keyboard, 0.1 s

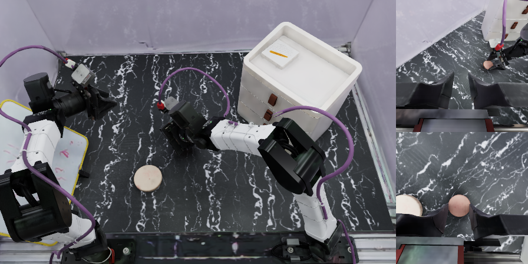R -85 916 521, -46 74 49, 72 -1 69, 55. L -281 749 567, 71 27 65, 68 -2 -74, 40. Camera 950, -3 86 51, 100 3 0

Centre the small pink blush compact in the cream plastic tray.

R> f3 x1
